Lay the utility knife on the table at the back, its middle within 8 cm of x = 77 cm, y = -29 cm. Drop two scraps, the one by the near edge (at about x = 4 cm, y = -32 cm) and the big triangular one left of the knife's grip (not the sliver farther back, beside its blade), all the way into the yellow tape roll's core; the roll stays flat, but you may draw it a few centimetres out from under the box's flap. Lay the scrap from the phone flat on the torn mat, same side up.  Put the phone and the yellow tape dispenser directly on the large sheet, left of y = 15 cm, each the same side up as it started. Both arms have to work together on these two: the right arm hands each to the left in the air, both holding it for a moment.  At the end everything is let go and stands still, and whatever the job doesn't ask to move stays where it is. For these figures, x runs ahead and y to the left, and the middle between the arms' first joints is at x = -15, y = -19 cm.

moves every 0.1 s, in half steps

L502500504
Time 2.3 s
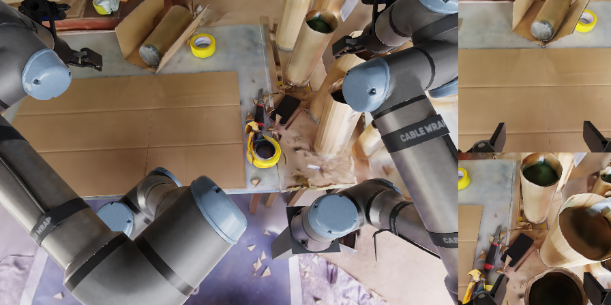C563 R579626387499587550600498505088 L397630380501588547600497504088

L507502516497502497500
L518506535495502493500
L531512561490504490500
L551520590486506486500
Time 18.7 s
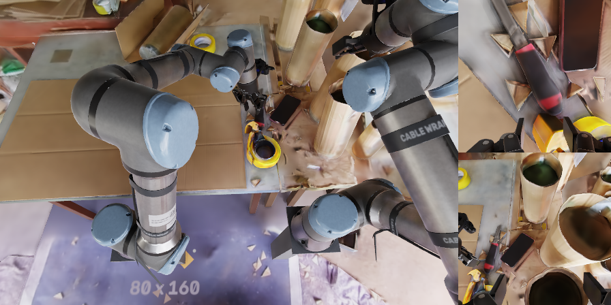C563 R579626387499587550600498505088 L516709403520597487580476445048

L372446518512548463500
L373446513515548463500
L376446510517548463500
L378446507523546462500
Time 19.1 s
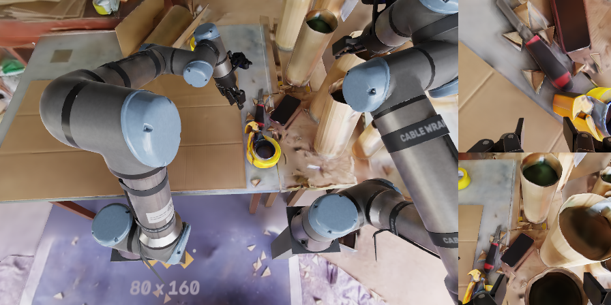C563 R579626387499587550600498505088 L501703405532594486563468429048

L382448502526544462500
L388448499529542464500
L393450496533540465500
L399452495535538466500
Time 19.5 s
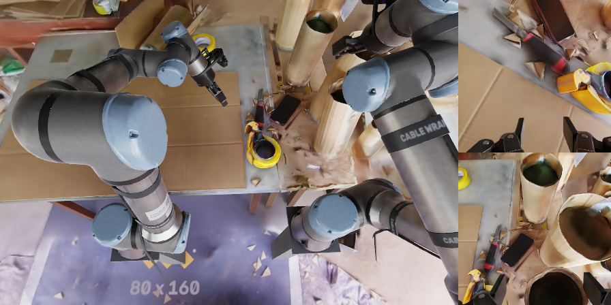C563 R579626387499587550600498505088 L487698405544589490544468416048

L405454493537536471500
L413458494538534472500
L418460493539532475500
L427464492537528476500
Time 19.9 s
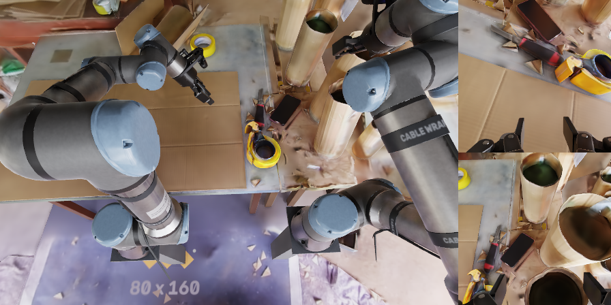C563 R579626387499587550600498505088 L476693404554584496527478406048

L432466492538526479500
L439470492535522482500
L447472493533520485500
L454476494528516487500
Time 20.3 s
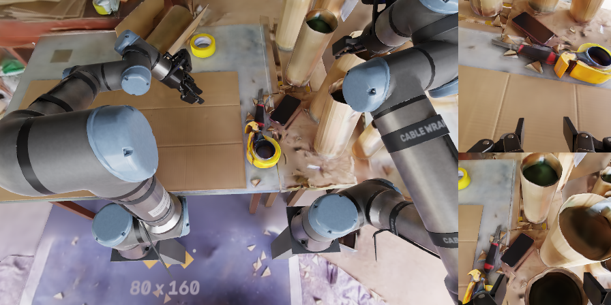C563 R579626387499587550600498505088 L469689403560580502516490402048

L464480494526514490500
L471484495519510492500
L480488496515506494500
L487490497510504498500
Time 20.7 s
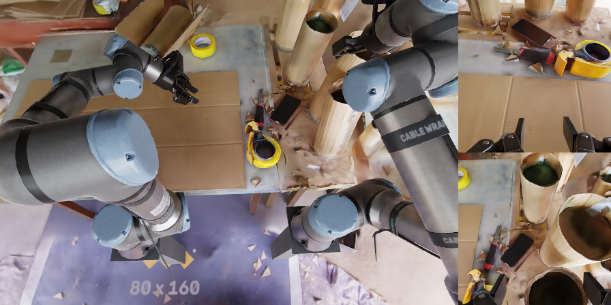C563 R579626387499587550600498505088 L465687403564577506512498401048

L493494499506502499500
L496494499
L498496499
hold
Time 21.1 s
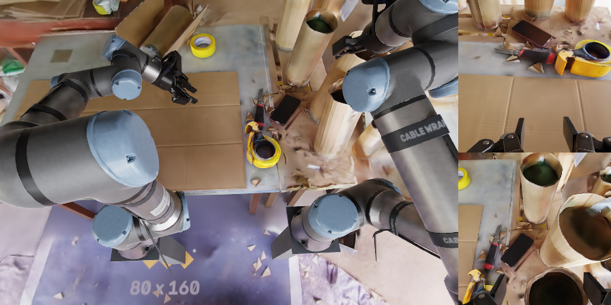C563 R579626387499587550600498505088 L465687403564577507511500401048

hold
hold
hold
R482520509495500503500
R435572527480500509500
